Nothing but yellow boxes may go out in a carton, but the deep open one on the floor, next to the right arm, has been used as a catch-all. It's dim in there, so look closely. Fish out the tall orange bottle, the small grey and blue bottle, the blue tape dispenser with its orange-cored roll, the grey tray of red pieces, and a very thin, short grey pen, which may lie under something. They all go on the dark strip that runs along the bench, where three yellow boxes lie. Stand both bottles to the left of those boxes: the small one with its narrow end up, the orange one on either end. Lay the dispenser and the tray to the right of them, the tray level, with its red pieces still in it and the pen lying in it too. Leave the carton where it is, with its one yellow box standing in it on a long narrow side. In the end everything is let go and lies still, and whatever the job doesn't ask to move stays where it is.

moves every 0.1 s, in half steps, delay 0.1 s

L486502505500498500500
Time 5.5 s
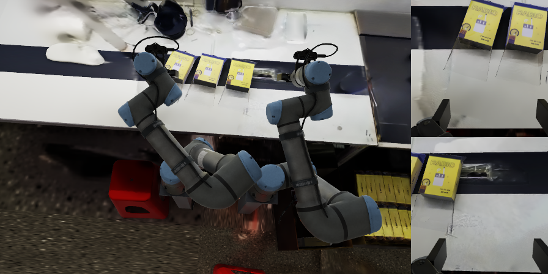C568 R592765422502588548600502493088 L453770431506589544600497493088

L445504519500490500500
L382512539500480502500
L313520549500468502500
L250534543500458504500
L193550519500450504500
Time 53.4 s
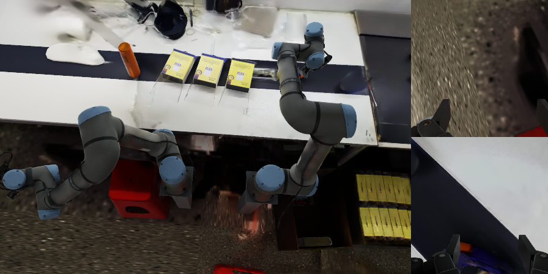C568 R639821467526596495422518440062 L278843326455588513539507592088

R543424409520520503500
R545424409518520503500
R545424409520520503500
R542424407520522503500
R542426407520520503500
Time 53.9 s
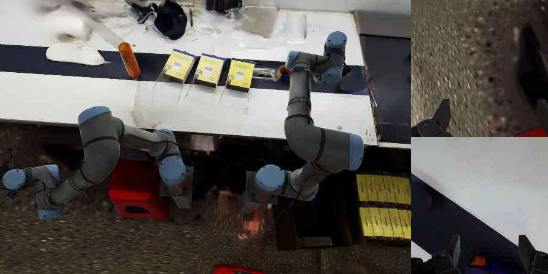C568 R649804447524597506413524457062 L278843326455588513539507592088

R542424407518520503500
R544426407518520503500
R542426407520522503500
R543426409520522503500
R543426409520520503500
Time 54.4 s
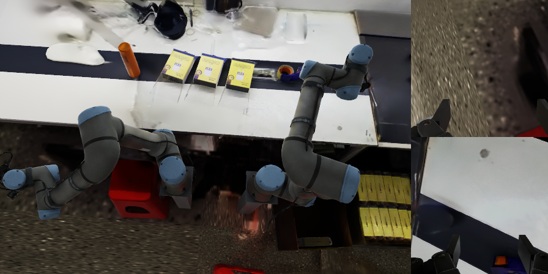C568 R659787426524596517407528476062 L278843326455588513539507592088

R545424409520520503500
R539430417518518503500
R534438428516516503500
R520464459508508502500
R509484481
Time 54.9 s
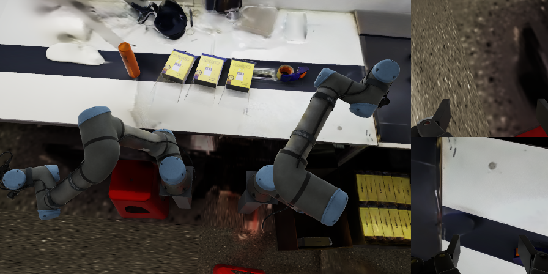C568 R668772408525593526404528493062 L278843326455588513539507592088

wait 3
R508512502500504500500
R532542502498510504500
R568590498494522508500
R603642484493534512500
R626690464491544515500
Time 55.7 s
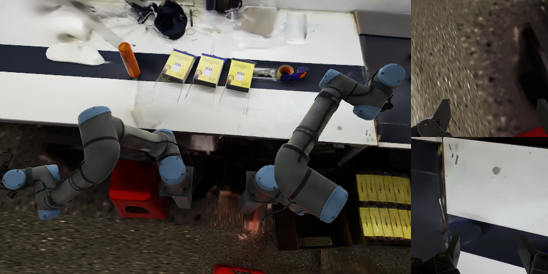C568 R676780406525594523403525501062 L278843326455588513539507592088

R640734431489552517500
R640772395487560519500
R587686419493540512500
R572700391493544514500
R559734354491552517500
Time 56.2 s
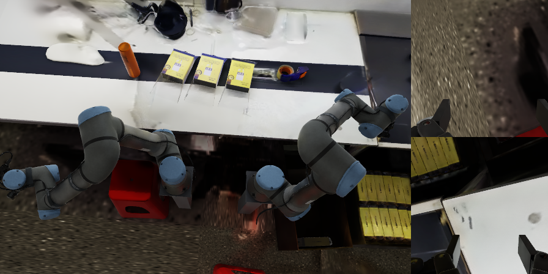C568 R703827390519598508408515536062 L278843326455588513539507592088

R550712365491546517500
R519710351493546516500
R489728320493552518500
R486704337493548516500
R454686340493546514500
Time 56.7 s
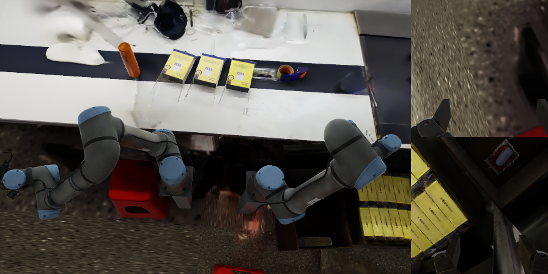C568 R710873359508600498424508565062 L278843326455588513539507592088

R424690328493550516500
R426672344493544514500
R410646365495540514500
R390638370495540512500
R346670337493552518500
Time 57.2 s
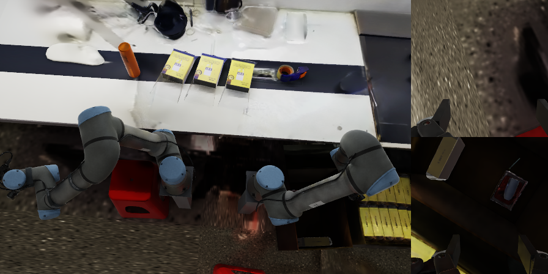C568 R694914323495600492452505588062 L278843326455588513539507592088

R358628376495542514500
R387590413497532512500
R425552450498520508500
R465524480500510504500
R488506497
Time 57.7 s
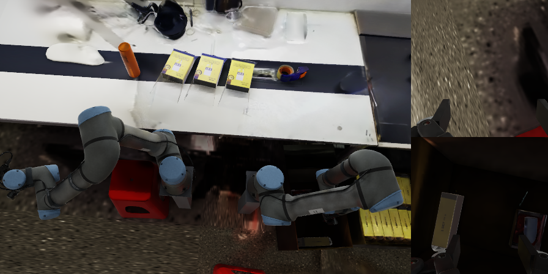C568 R669938300483598492477504597062 L278843326455588513539507592088

hold
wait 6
R506508504
R521532517504500500500
R542570538508500500500
R560608559512502497500
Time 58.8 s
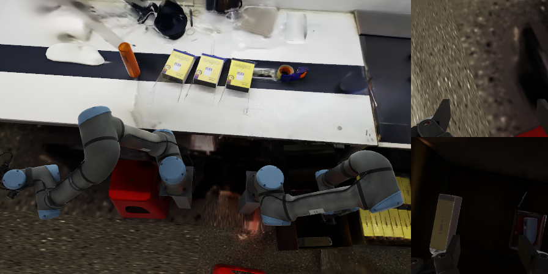C568 R670942301482598493478503598062 L278843326455588513539507592088

R567640574516502497500
R563666586518502497500
R554688595522500499500
R534700598522502499500
R514704595522502501500
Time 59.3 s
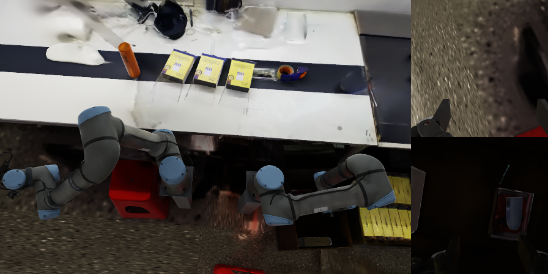C568 R683976319484598507479490597062 L278843326455588513539507592088

R493698589522502501500
R477684582520500501500
R462662568520500501500
R459634557516500501500
R462600538512500501500
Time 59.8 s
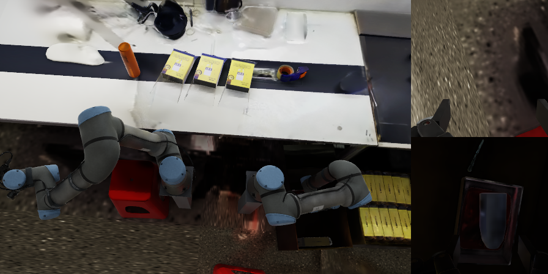C568 R679999337484596523481474595062 L278843326455588513539507592088

R475560526506500500500
R489526511
R498506504
hold
hold
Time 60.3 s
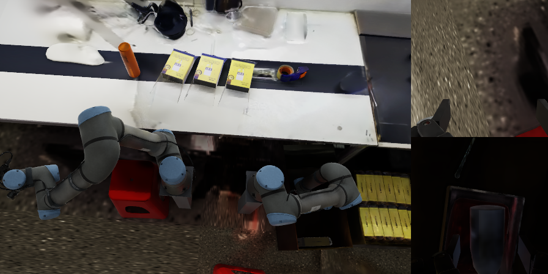C568 R675999341484595527481470593062 L278843326455588513539507592088

hold
R504510504
R504520508500500502500
R505526510
R504522508
R504520506
R504518506502500502500
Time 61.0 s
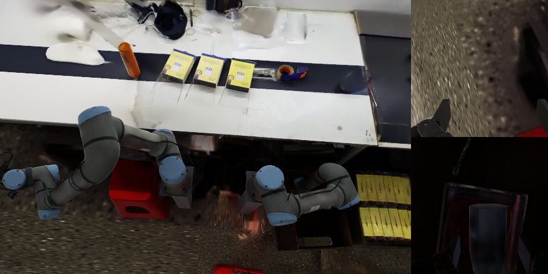C568 R676999343483595527481470593062 L278843326455588513539507592088

R500512504
R500510504
R498510502
R498514504
R498512504
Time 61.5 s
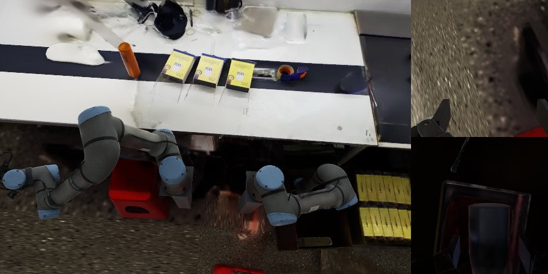C568 R676999343482594528481469593062 L278843326455588513539507592088

R498512504
R498510504
R498508504
R498508504
R498506502
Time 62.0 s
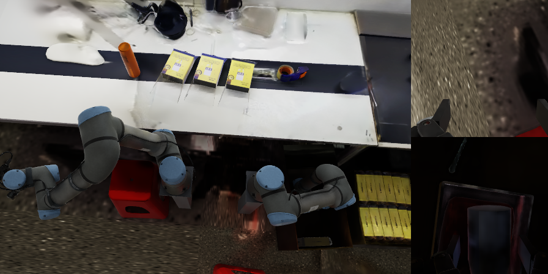C568 R676999344482594528481469593062 L278843326455588513539507592088

R498506502
R500506502
R500506502
R500506502
R498506502
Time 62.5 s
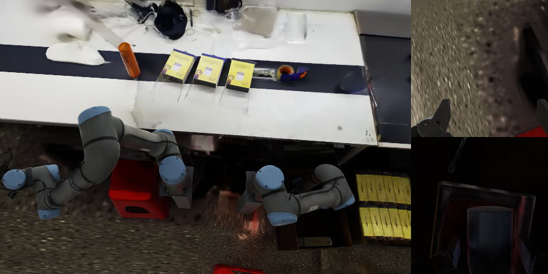C568 R675999345482594528481469593062 L278843326455588513539507592088

R500506502
R498506502
R500504502
R498506502
R500506502
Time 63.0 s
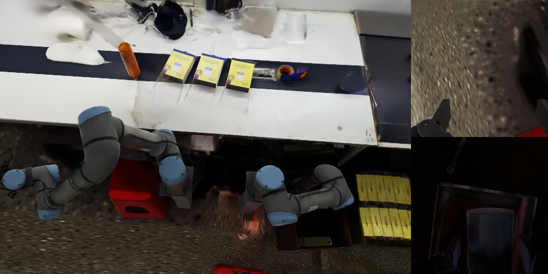C568 R675999345482594528481469593062 L278843326455588513539507592088

R498504502
R500500502500500500460
R500500502500500500460
R500500502500500500460
R502498500498500500460
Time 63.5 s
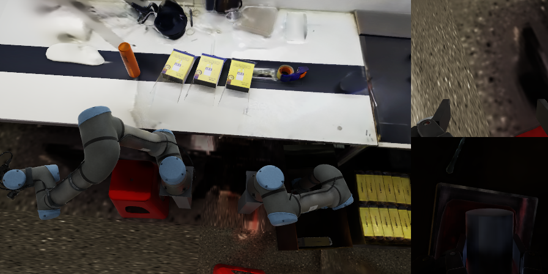C568 R675999345482594528482469593047 L278843326455588513539507592088

R500498500498500500460
R500500500500500500460
hold
hold
hold
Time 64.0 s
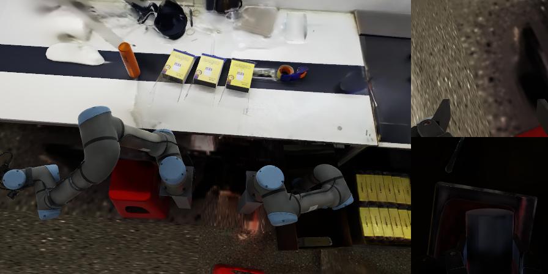C568 R675999345482594528482469593047 L278843326455588513539507592088

hold
R500468500
R500436500
R502394498
R506380496502498498490
R504370492504494498490
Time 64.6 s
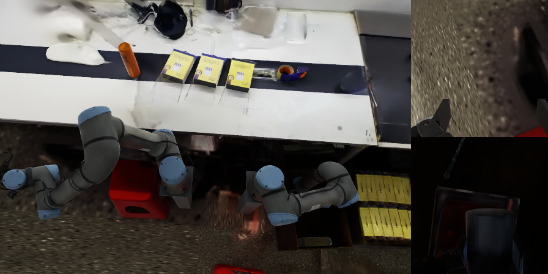C568 R674999345482594528482469593047 L278843326455588513539507592088

R501372490504492496490
R500370494502488496490
R500370498502486496490
R502370504500484496490
R503372510498484496490
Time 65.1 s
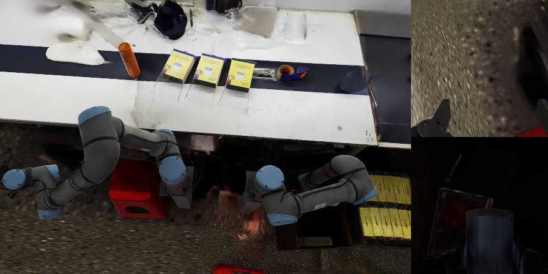C568 R673999343481594528474468591047 L278843326455588513539507592088

R499372512496482496490
R499372514494482496490
R499372514494482494490
R499372516494482494490
R497372516496480494490
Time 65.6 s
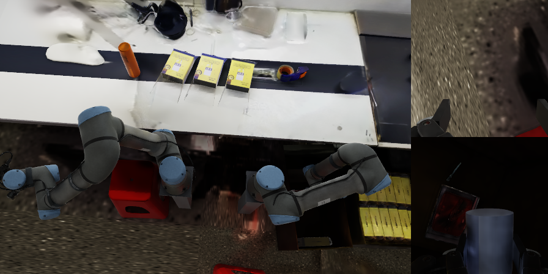C568 R673974345480596522462472588047 L278843326455588513539507592088

R497372516496480494490
R497372516494480494490
R497372516494480494490
R495372518494480492490
R495374518494480492490
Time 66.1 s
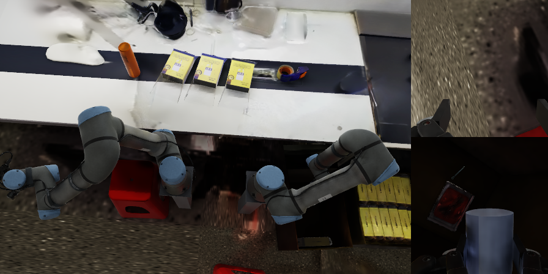C568 R671943349481597514446478582047 L278843326455588513539507592088

R493374518494480492490
R495372518494478492490
R493372518496478492490
R493372520496480492490
R491374519495480490490
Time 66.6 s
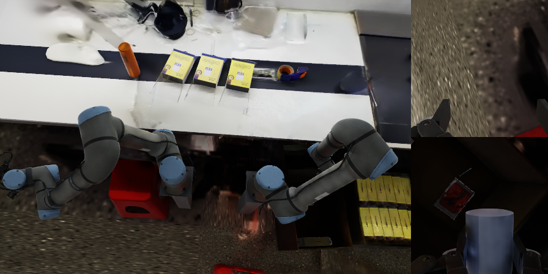C568 R669914353485599506433485573047 L278843326455588513539507592088

R491374519493480490490
R491374519493478490490
R491372519493480490490
R489372519495480490490
R487372519495480488490
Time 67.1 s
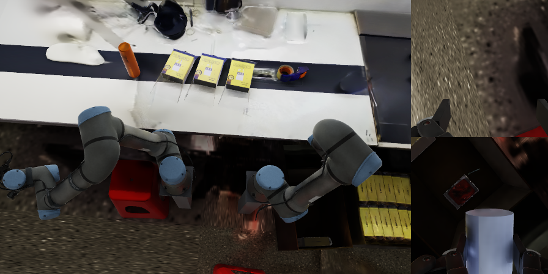C568 R667886357492600499421494562047 L278843326455588513539507592088

R487374519495478488490
R489374519495478488490
R491386517495482490490
R493398516497484490490
R495440510498490494490
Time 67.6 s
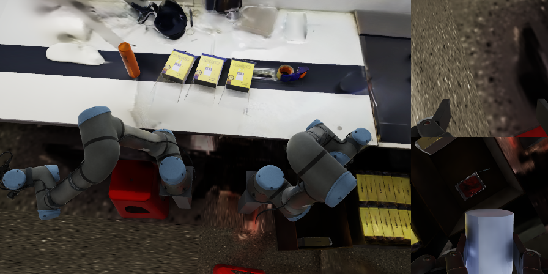C568 R664859360500600495413503549047 L278843326455588513539507592088

R498474506
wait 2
R502498502
R502498502
hold
R501498514500494500490
R495502548500476500490
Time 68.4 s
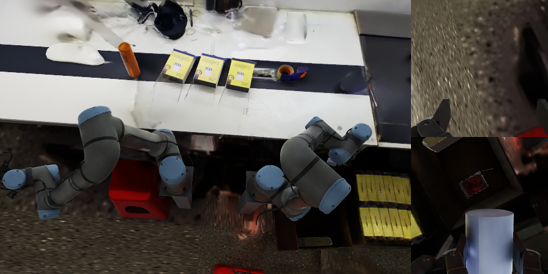C568 R663854361502600494411505546047 L278843326455588513539507592088

R484506597498450502490
R465510644496424502490
R443512680494406502490
R416516697494394502490
R392518703492390502490
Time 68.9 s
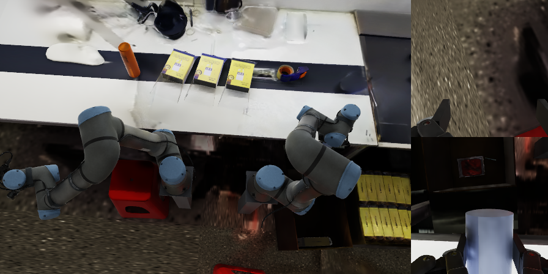C568 R656855389504600493400504497047 L278843326455588513539507592088

R371520692492390500490
R360522673492396500490
R364522640494408500490
R384518605494428500490
R424510563496456500490
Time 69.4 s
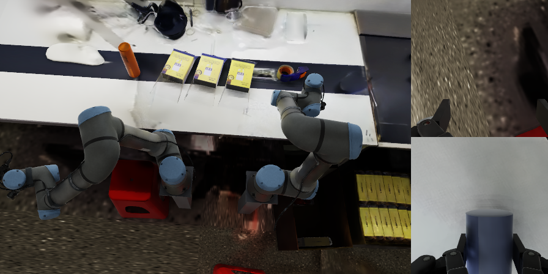C568 R628860428509599493432501426047 L278843326455588513539507592088

R466504528498480500490
R492502506
hold
hold
hold
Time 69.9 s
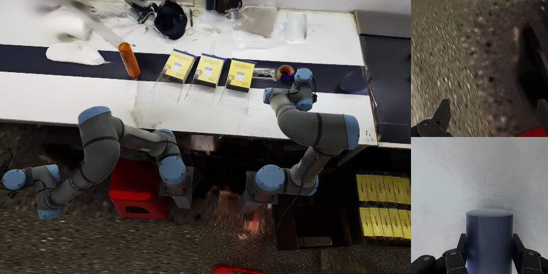C568 R621861434510599493444500417047 L278843326455588513539507592088

hold
R500502498
R500504498
R500506498
R500508498
R500506498
R500506498
R500506500
R500506500
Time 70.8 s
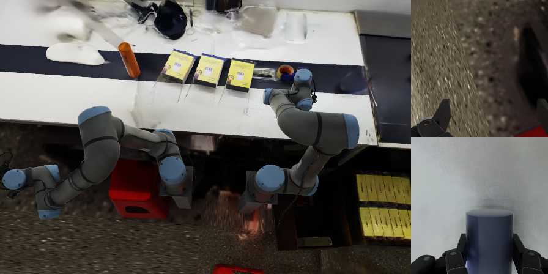C568 R621862434510599493444500417047 L278843326455588513539507592088

R500504500
R500502498
R500504498
R500504498
hold
